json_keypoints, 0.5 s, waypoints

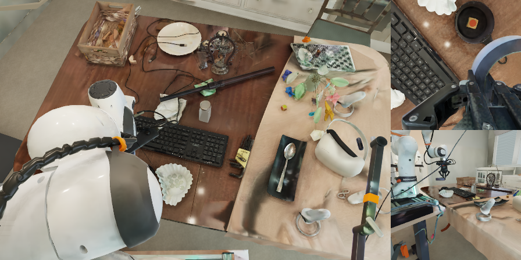R 423 107 163, -3 1 -100, -61 79 3, 16. Camera 34 -129 1065, 45 1 -89, 0 -100 0
{"arm": {"points": [426.1, 105.2, 282.9, 433.8, 92.3, 162.5, 411.7, 121.1, 163.5]}}

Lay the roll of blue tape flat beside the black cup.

{"arm": {"points": [392.4, 226.8, 203.0, 400.6, 221.1, 83.0, 383.8, 232.0, 83.0]}}
